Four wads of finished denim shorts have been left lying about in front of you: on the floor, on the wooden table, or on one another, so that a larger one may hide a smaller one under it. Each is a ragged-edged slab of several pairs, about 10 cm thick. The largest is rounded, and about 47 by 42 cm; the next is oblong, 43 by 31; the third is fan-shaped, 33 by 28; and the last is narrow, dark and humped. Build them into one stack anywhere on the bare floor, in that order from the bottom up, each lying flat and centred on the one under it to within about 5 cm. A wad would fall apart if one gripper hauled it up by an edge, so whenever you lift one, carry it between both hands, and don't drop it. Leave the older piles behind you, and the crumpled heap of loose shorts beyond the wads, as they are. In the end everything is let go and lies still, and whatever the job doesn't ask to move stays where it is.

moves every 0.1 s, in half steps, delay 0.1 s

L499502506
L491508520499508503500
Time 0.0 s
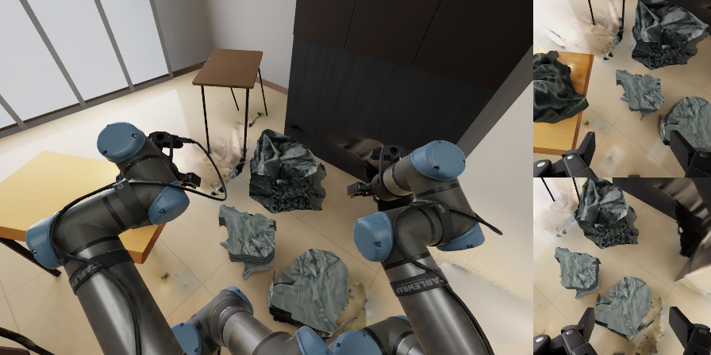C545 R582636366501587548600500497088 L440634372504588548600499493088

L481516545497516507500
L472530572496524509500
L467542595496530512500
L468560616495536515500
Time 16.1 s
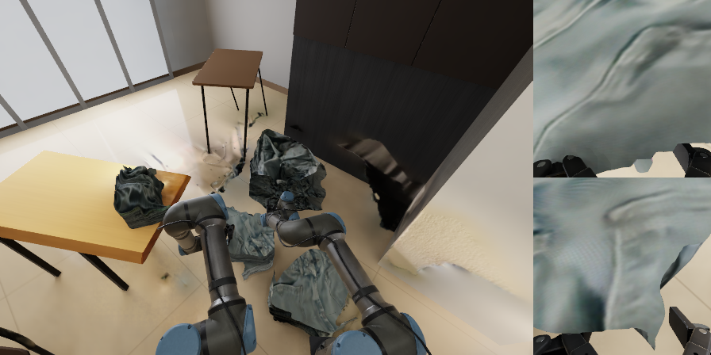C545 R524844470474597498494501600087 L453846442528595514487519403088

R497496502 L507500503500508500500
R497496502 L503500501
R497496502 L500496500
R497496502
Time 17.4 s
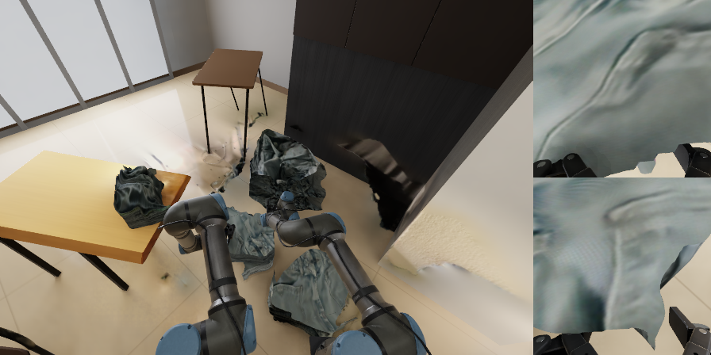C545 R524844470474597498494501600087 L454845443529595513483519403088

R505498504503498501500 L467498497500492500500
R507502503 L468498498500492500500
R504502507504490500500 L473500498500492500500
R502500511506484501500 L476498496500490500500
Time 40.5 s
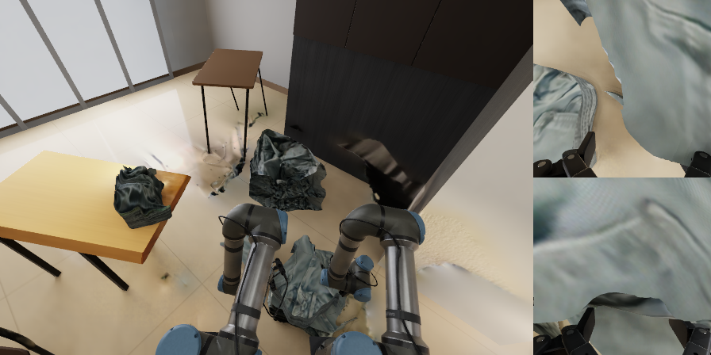C545 R607837369473596502481493598087 L518835378517596523542514410087

R517502471500504500500 L531496497501508497500
R516502473500506500500 L531496497503506498500
R515504474 L530498495502506499500
R513504475499504503500 L527498498
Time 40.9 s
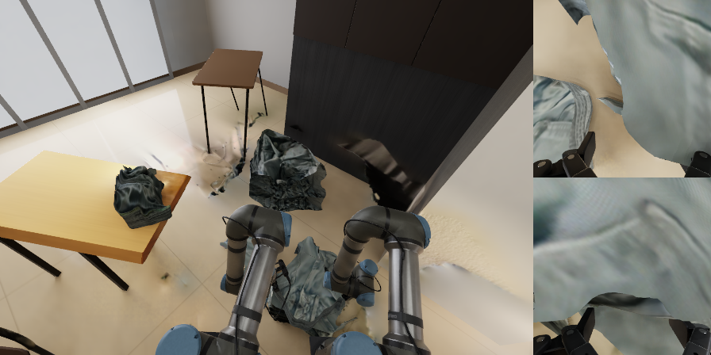C545 R611838364474597503485493599087 L522835377518596522539514409087

R511506477 L525502499
R509506480499504503500 L523500500501504497500
R506506482 L521502499
R506504482 L521502496
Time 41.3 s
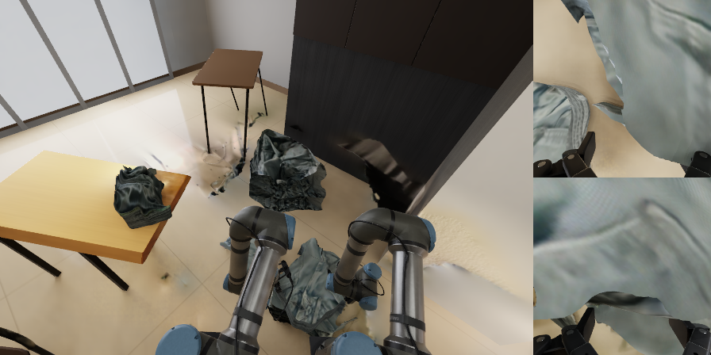C545 R613838361474596503487493599087 L526835376518596522537514408087

R503502489 L516502499
R500506488498502501500 L513502499
R498508489 L512504500501502497500
R500510488 L513506499
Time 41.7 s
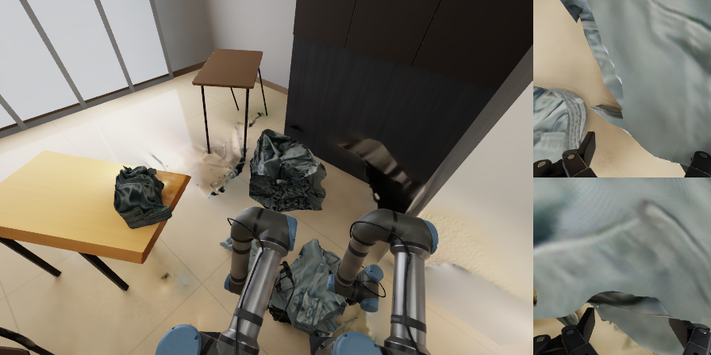C545 R615839359474596504488493599087 L527836375518596521536514408087

R501510490 L514506500
R502510492 L514506500502504499500
R499508491 L514504500
R497506492501502502500 L512504500
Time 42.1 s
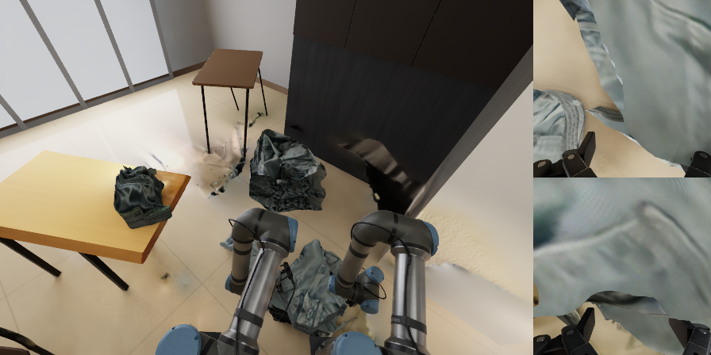C545 R616841358474596504489493599087 L528837375519596521535514407087

R497506492 L512504500
R497506492 L512504500
R497506492 L512502500
R496506493 L510502501
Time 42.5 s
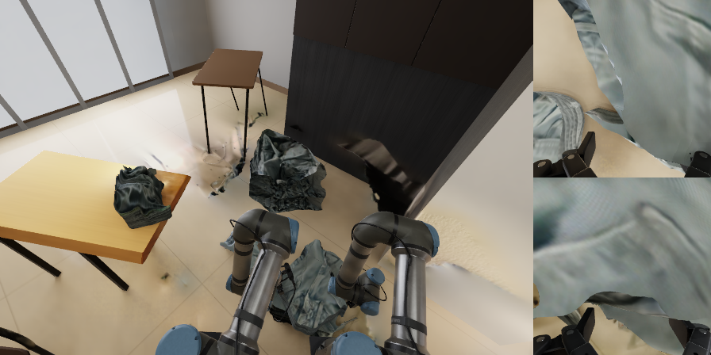C545 R617841358474596505490493599087 L529838375519596521534514407087

R496506493 L510502501
R496504493 L510502501
R497504492 L512502500
R497504492 L510502501501502497500
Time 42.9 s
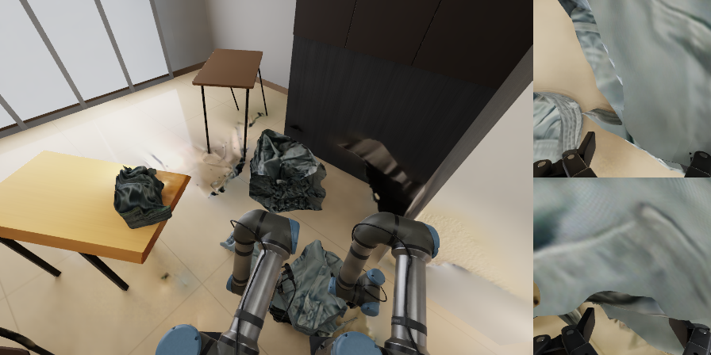C545 R617842357474596505490492599087 L530839374519596521534514407087

R496506493 L510502501
R495504496 L511500503
R497504495498502501500 L511500503
R497504495 L510500501
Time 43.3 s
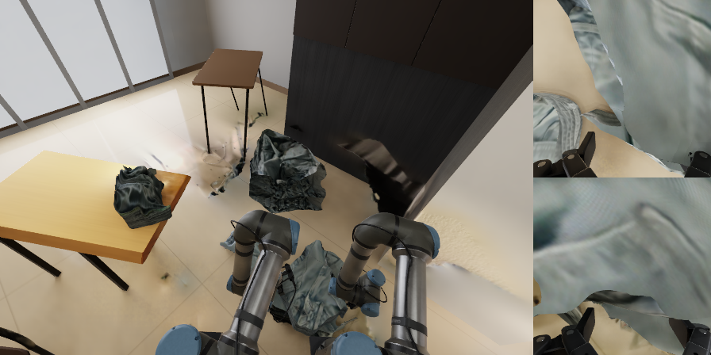C545 R617843356474596505490493599087 L530840374519596521534514407087

R497506495 L510502501
R497506495 L510502501
R497504495 L508500502
R495502496 L508498502
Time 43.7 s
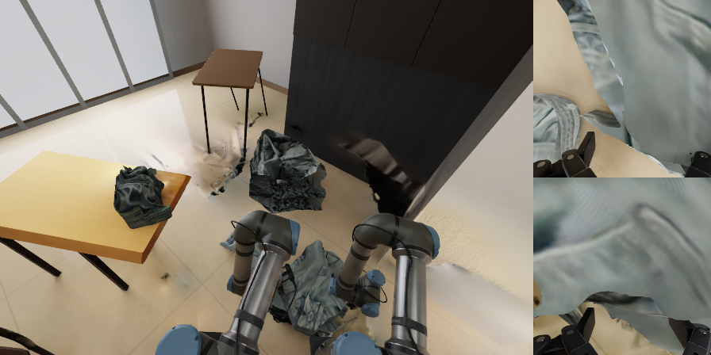C545 R618843356474597504491493599087 L530840374519596521534514407088

R495502496 L508498502
R495502496 L508498502
R495502496 L508498502
R495500496 L508498502
R495500496 L508498502
R495500496 L508498502
R501502497 L501498502
R508504497 L496498500
R514504500 L488498500
R519504500 L480502498
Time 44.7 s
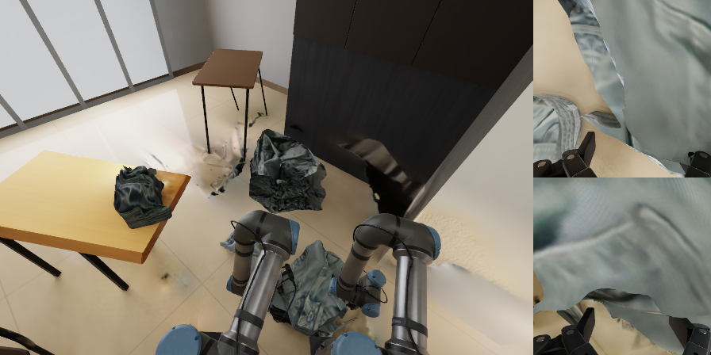C545 R618844356474596504491493599087 L530840374520596522534514407087

R525482499 L474484492
R529462498 L474464488
R526432500 L475434487
R520420502 L479420489
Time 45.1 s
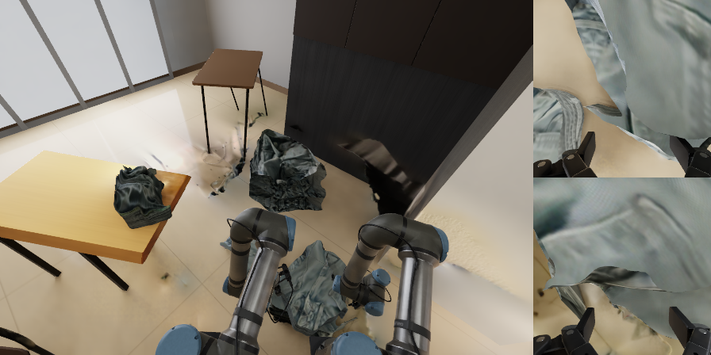C545 R623840356473596504491493599087 L526836373520596521534514407087

R494410518 L477418500
R474414530 L474428511
R451416542 L469436522
R446416545 L469438522
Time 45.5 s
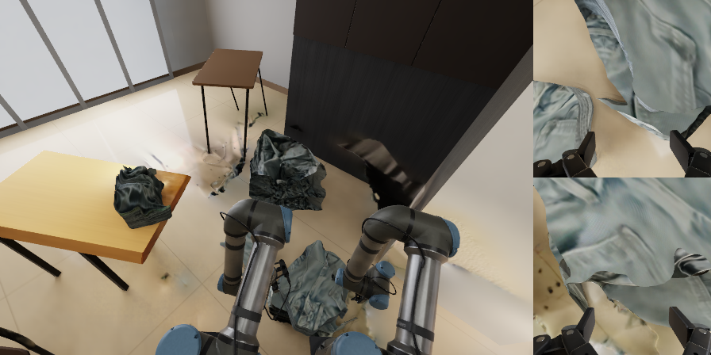C545 R621824359474596504491493599087 L521822373520596521534514407087

R442416547 L468436524
R444416546 L470436523
R444418546 L468436524
R444418546 L468438524
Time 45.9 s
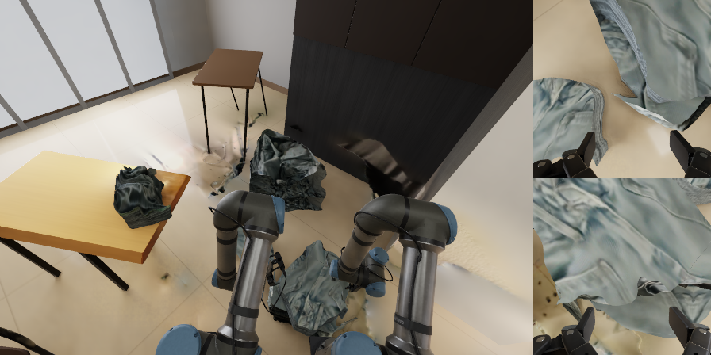C545 R611809368474596504491493599087 L515811377520596521534514407087

R442418547 L468438524
R444416546 L468438524
R464446529 L481460514
R486476511 L493482507
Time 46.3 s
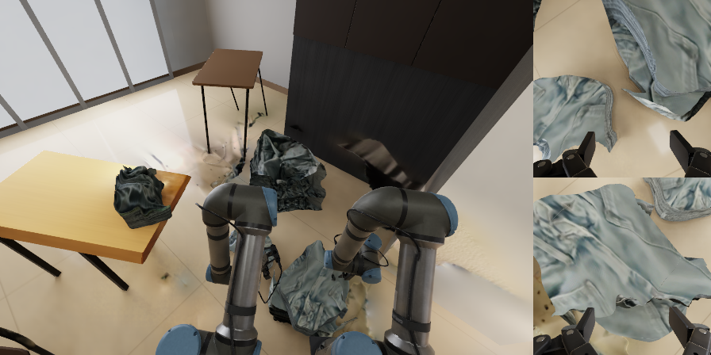C545 R600794376474596504491493599087 L510800381520596522534514407087

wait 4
L497504507500502500500
L492516521499506503500
L483534548499512506500
L472554572498518508500
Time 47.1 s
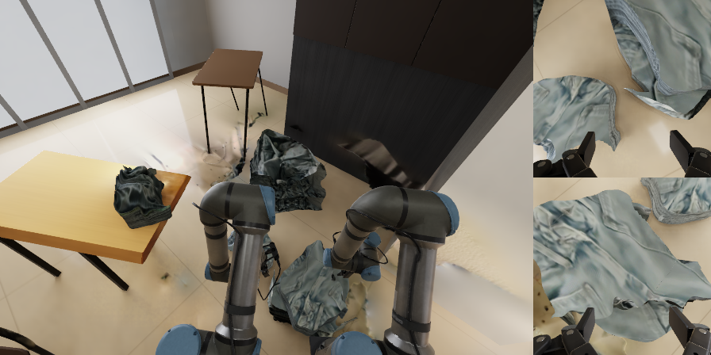C545 R600793377474596504491493599087 L509800384520596521531514406087

L459568594499524510500
L448578610498530513500
L438586623497534514500
L424592632497536514500
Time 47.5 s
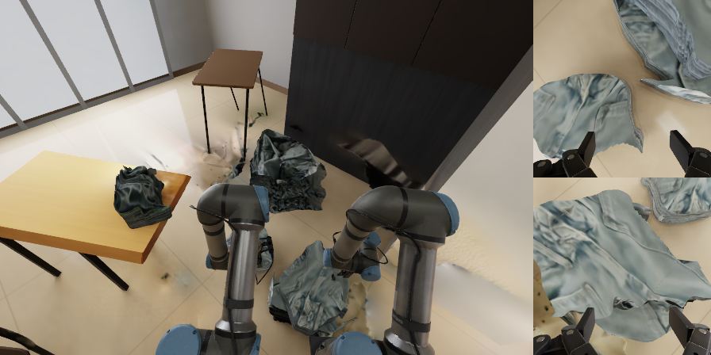C545 R600793377474596504491493599087 L501812402516597517515515402087

L413594636497538514500
L402592634495540515500
L393590632494544513500
L385584623493544511500
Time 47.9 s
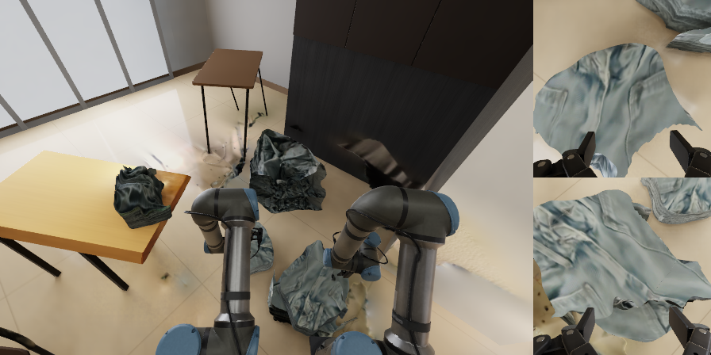C545 R600793377474596504491493599087 L485829427511599512489513401087

L382578613492544510500
L381570600492542510500
L382562587491540508500
L387554572491536505500
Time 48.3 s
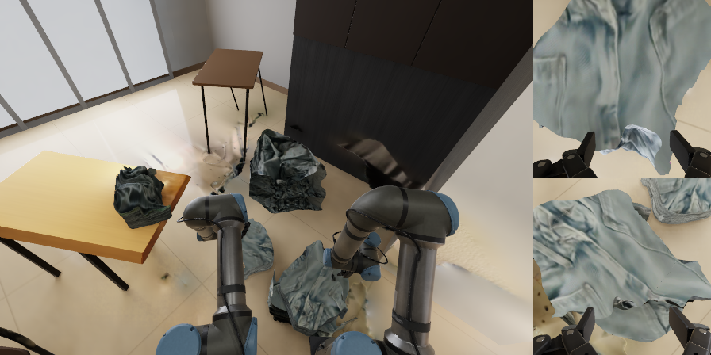C545 R600793377474596504491493599087 L464842448507600504462507408087

L398544559490534504500
L410538544492530503500
L424528533494524501500
L443522521497516502500
